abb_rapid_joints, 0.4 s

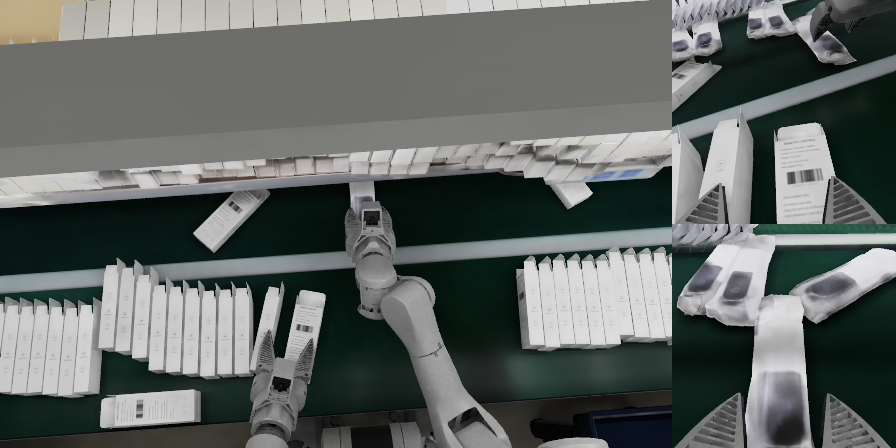R joints -50 10 -24 -113 26 -64 -50, 567 -30 46, 71 -3 -71, -4 -100 0, 60. L joints 117 39 7 -159 -20 36 31, 285 158 73, 76 -11 -64, -25 -96 -13, 79. Camera 77 57 1313, 35 -1 -94, -7 -100 -2
T_ROB_R: MoveAbsJ [-50.5,9.6,-23.6,-112.7,26.5,-63.7,-49.5], vmax, fine, tool0;
T_ROB_R: g_MoveTo 60.5;
T_ROB_L: MoveAbsJ [117.0,38.7,7.4,-159.4,-19.6,36.4,30.6], vmax, fine, tool0;
T_ROB_L: g_MoveTo 78.7;

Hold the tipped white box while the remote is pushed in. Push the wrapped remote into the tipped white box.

T_ROB_R: g_MoveTo 61.8;
T_ROB_L: MoveAbsJ [114.1,38.7,13.0,-159.5,-17.1,37.9,33.4], vmax, fine, tool0;
T_ROB_L: g_MoveTo 79.7;
